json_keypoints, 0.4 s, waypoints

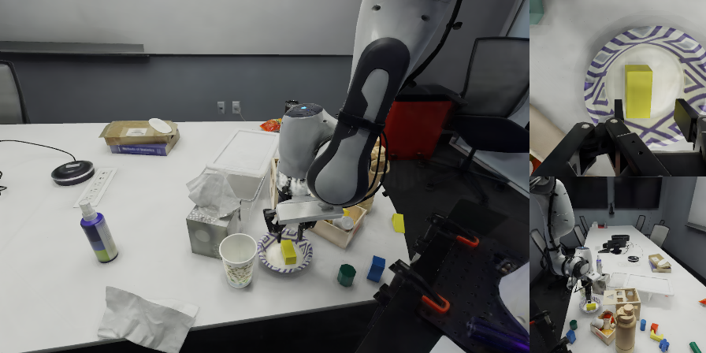R 459 112 83, 0 -1 -100, 58 82 -1, 52. Camera 172 513 609, 57 -59 -57, -71 -71 3
{"arm": {"points": [458.6, 112.9, 203.4, 437.7, 82.8, 83.6, 479.4, 141.4, 83.2]}}

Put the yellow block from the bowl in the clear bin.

{"arm": {"points": [456.2, 109.5, 145.8, 435.6, 79.3, 25.9, 477.1, 138.1, 25.6]}}
